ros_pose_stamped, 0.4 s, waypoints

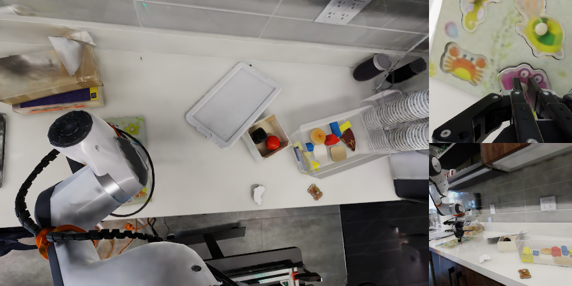R 488 354 28, -16 -5 -99, 87 46 -16, 12. Camera 454 200 700, 16 -17 -97, -4 -99 17
pose: {position: {x: 0.4877, y: 0.3543, z: 0.0281}, orientation: {x: -0.517, y: -0.852, z: 0.062, w: 0.053}}
gripper: {position: 0.0115}

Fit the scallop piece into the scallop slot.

pose: {position: {x: 0.4893, y: 0.3555, z: 0.0291}, orientation: {x: -0.517, y: -0.852, z: 0.063, w: 0.054}}
gripper: {position: 0.0003}
